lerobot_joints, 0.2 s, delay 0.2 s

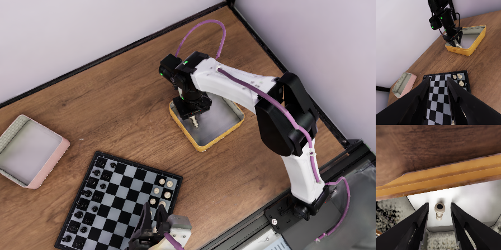R joints 16 129 100 -65 -1 23, 399 -187 23, -6 0 -100, -12 -99 0, 39. L joints -75 61 34 -6 -45 8, 192 44 194, 84 -39 -38, -55 -67 -50, 29. Camera 152 -9 750, 29 -19 -94, -52 -86 2
{"right_j1.pos": 15.9, "right_j2.pos": 128.6, "right_j3.pos": 100.3, "right_j4.pos": -64.6, "right_j5.pos": -1.1, "right_j6.pos": 22.8, "right_grip.pos": 45, "left_j1.pos": -75.4, "left_j2.pos": 61.3, "left_j3.pos": 34.4, "left_j4.pos": -5.8, "left_j5.pos": -44.5, "left_j6.pos": 8.4, "left_grip.pos": 34}

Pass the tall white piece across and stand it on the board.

{"right_j1.pos": 15.9, "right_j2.pos": 128.6, "right_j3.pos": 100.2, "right_j4.pos": -64.2, "right_j5.pos": -1.1, "right_j6.pos": 23.4, "right_grip.pos": 44, "left_j1.pos": -75.4, "left_j2.pos": 61.3, "left_j3.pos": 34.4, "left_j4.pos": -5.8, "left_j5.pos": -44.5, "left_j6.pos": 8.4, "left_grip.pos": 35}
